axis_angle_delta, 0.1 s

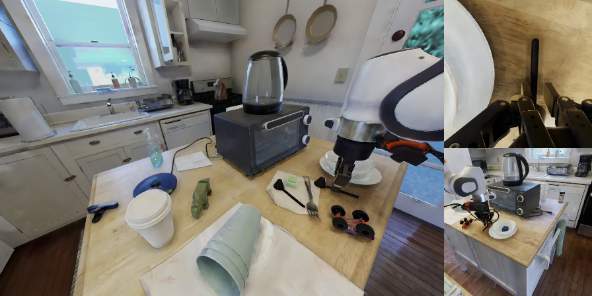R 425 -57 19, 0 0 -100, -22 98 0, 22. Camera 381 411 351, 71 -53 -47, -63 -77 -7

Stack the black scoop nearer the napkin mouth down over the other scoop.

position: 0.5 0.0 -0.6; rotation: -0.27 0.93 0.25 0.3
